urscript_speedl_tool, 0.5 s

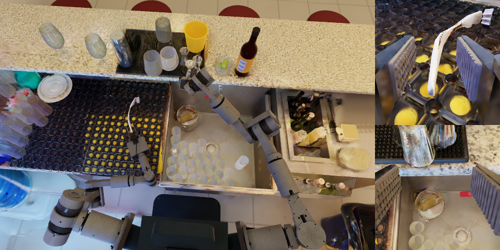R 37 912 623, 7 76 65, 99 -1 -10, 60. L -307 1180 484, -42 29 86, 90 -1 44, 35. Camera 1602, 1 92 39, 100 -1 0

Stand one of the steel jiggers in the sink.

speedl(in_tool([0.056, -0.040, -0.048, 0.00, 0.21, 0.06]), a=5) # right
rq_move(59) # right
speedl(in_tool([0.000, 0.000, 0.000, 0.00, 0.00, 0.00]), a=5) # left
rq_move(142) # left
